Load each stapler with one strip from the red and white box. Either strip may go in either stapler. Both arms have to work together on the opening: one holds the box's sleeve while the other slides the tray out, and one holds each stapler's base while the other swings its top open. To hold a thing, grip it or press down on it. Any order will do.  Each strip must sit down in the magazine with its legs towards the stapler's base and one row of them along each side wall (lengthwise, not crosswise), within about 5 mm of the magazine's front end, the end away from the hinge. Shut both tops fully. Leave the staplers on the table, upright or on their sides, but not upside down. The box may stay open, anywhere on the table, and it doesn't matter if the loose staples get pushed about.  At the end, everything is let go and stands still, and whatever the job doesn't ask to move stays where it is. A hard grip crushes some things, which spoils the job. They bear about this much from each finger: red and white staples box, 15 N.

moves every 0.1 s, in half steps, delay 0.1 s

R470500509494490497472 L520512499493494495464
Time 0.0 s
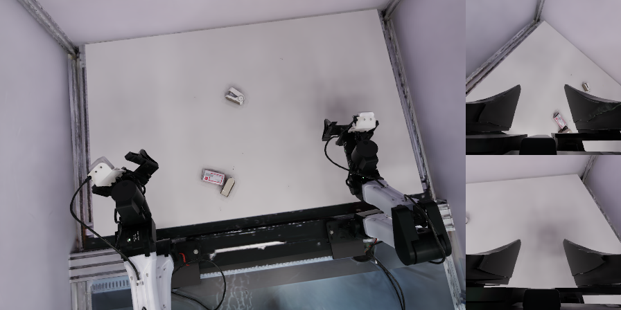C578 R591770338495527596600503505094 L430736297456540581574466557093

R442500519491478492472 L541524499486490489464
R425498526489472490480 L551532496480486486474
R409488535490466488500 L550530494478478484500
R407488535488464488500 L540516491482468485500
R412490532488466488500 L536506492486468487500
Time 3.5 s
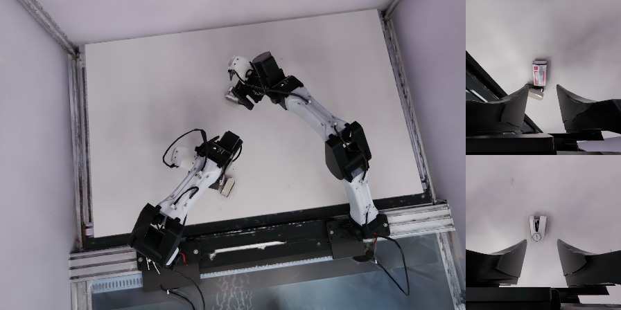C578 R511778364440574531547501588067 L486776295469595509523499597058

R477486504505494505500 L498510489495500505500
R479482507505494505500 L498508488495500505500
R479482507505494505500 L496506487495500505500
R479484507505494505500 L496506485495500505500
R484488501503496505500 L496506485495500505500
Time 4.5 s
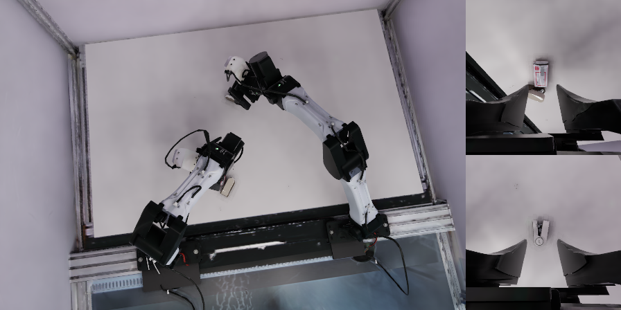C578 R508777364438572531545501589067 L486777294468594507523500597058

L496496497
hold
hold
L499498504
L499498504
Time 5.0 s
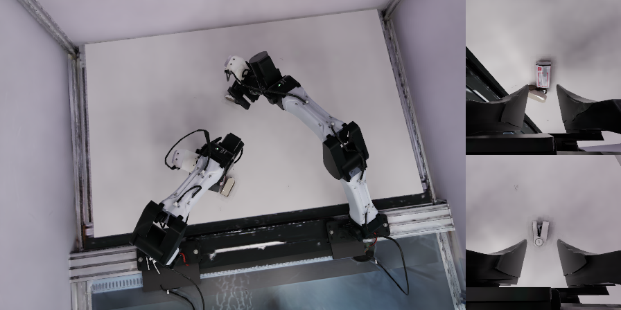C578 R508777364438572531545501589067 L485777293467594506523502597058

L501498504
L501498504
L499498504
L499498504
L501498504
R494518499500498498500 L501518504
R488532496500496498500 L504534503
R485538495500494498500 L504542501502502498500
R487542494 L504548501
R489536494 L508542503
R491528494 L509538508
R495524493 L507530507
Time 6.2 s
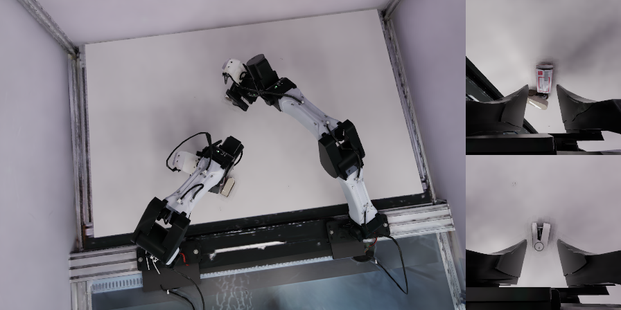C578 R506782365437572531544500590067 L485783292466594506523502597058

R497528491 L505528505
R500534490 L503526505
R500536488 L504530503
R500540488 L502530502
R500534488 L502526502
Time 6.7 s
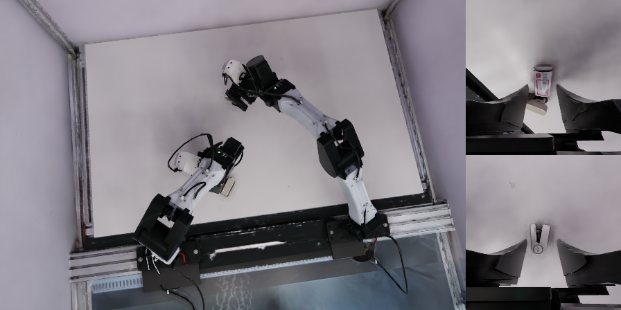C578 R506784365437571531544499590067 L486787293467594507524501597058

R498526489496498499495 L502518502500502498495
R500520488496498499495 L502514502500502498495
R500516488496498499493 L502512500500502500493
R500518486496498497493 L500512500500502500493
R500516486496498497493 L500512498500502500493
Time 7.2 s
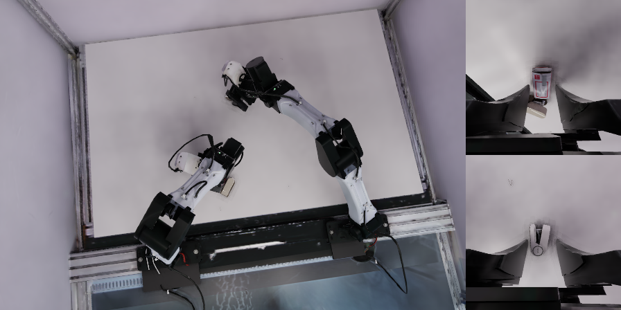C578 R506786365437571531544500590060 L486788293467594507524501597051

R500514488496498497493 L500510498500502500493
R499510492498498498493 L500506500500502500493
R501504496498500500493 L502502502500502500493
R500504498500500500493 L502500500500502500493
R502504498500500500493 L500498500500502500493
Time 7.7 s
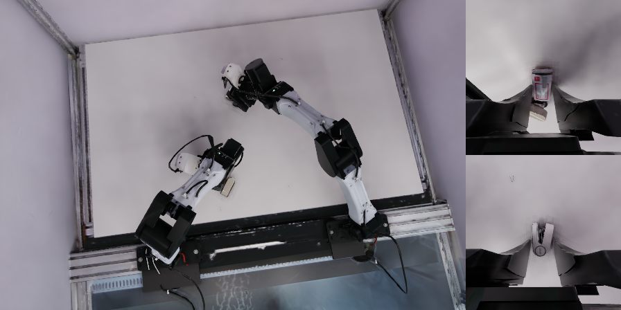C578 R505787364437572530543500590048 L486790293467594507524501597039

R502502500500500500493 L500498500500502500493
R500496502500500500493 L500498500500500500495
R499494504500500500493 L500498500500500500495
R499494504502500500493 L500498500500500500506
R499496504502500500493
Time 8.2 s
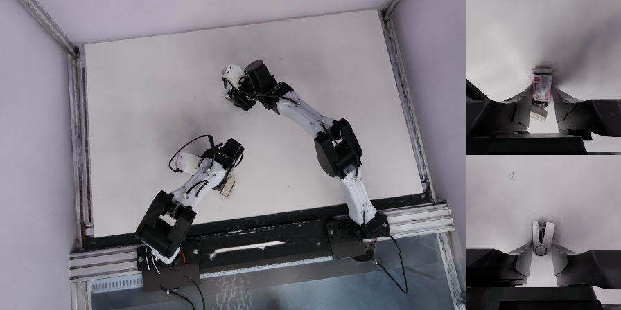C578 R506788363437572529543501590037 L486790293467594508524501597038

R499496504502500500493
R499494504502500500493
R499496504500500500493
R499496504500500500495
R499496504500500500495
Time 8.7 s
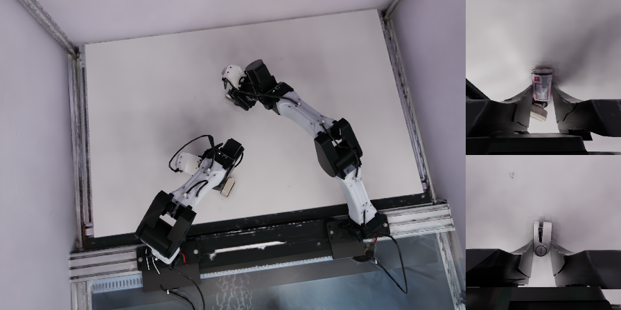C578 R506788363437572529543501590032 L486790293467594508524501597038

R500496502500500500506
R500496502
R500496502
R500496502
hold
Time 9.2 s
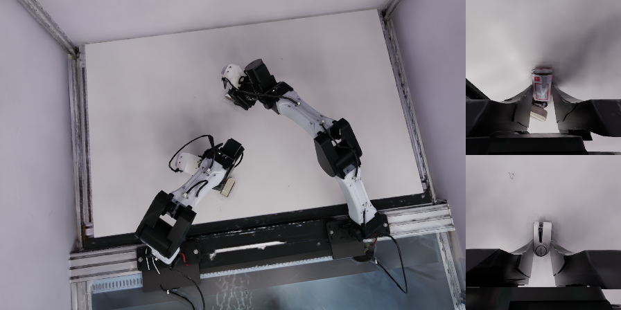C578 R506788364437572529543501591032 L486790293467594508524501597038

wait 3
R496488497 L496484501
R495476495 L491468503500502500500
R489470490 L489440502500516500500
R486464486 L493410505500528498500
R486466486 L496414512503526496500
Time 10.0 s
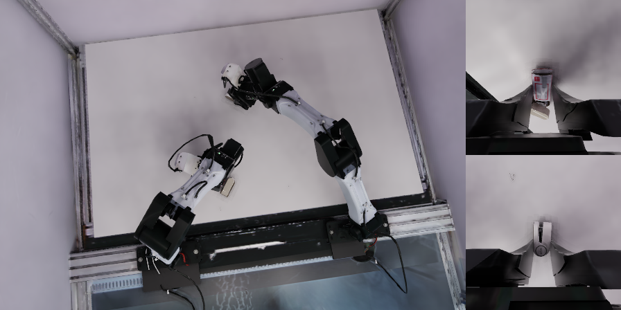C578 R505787363438573528542501591032 L485787292467594507528503596038

R479466480 L499414508502532498500
R475464478 L500424498500538502500
R470462475506502503500 L514440486497548504500
R468462472506504503500 L536452482500554500500
R468462472505504505500 L553472474502558500500
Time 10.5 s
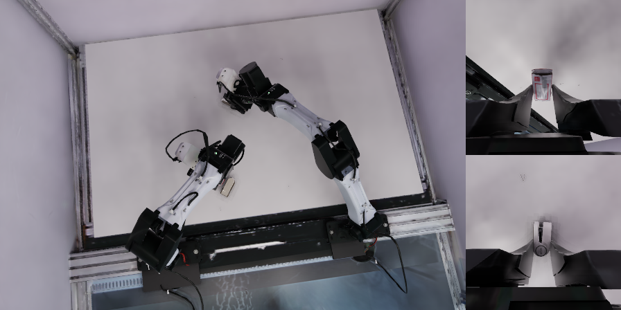C578 R502788359438574526540502592032 L487774292470594515549502587038

R470462473505506505500 L559484473502558498500
R474462475505506505500 L562490478503558496500
R474460475505506505500 L566492483505556495500
R472458473505506505500 L568494483505556493500
R472458473505506505500 L574496484507556493500
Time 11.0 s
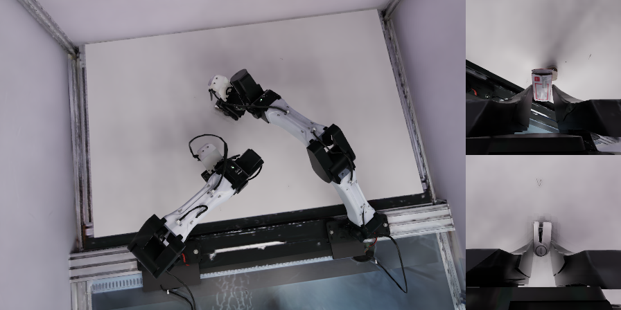C578 R496788353438574524538502592032 L497772284475594522577506563038

R472458471507506505500 L576498484506558491500
R472458473507508505500 L578500485506556491500
R472458473507508507500 L578502485504556490500
R472458475507508507500 L582506485504556490500
R472460475507506507500 L575518488501556492500
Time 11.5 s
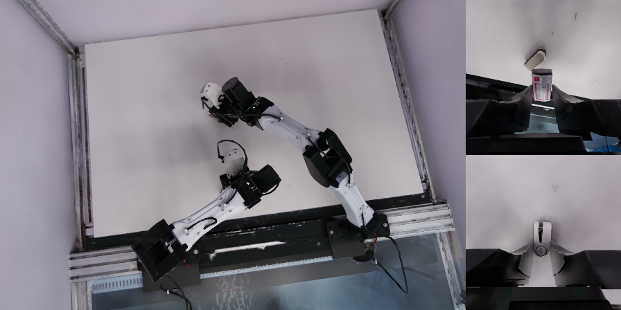C578 R491788347438575523537502593032 L508773278485594530595505532038

R471458477507506507500 L572528492502554490500
R472458475505506507500 L557544499500548488500
R472458475505508507500 L544562503500544488500
R470458475507508507500 L528566505498530489500
R469458477507508507500 L526560504497518491500
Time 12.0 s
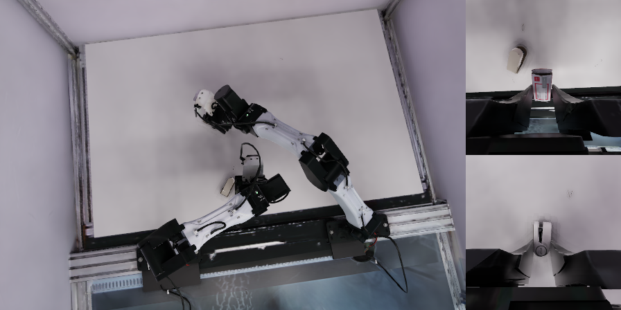C578 R485788341438575523536502593032 L515779276494594533600505502038

R467458476507506507500 L529546509500510488500
R469458477507506507500 L527538509500504488500
R472460483507508507500 L523534506500502488500
R474462487507508507500 L520530503500502490500
R479468494507508507500 L520528503500502490500
